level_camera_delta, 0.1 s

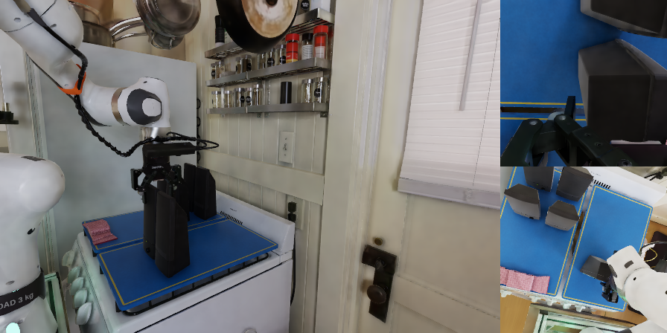R -271 239 750, 0 100 1, -77 1 -64, 76. Camera 444, 0 17 99, 100 -3 0

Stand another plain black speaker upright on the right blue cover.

R494492492499501500510
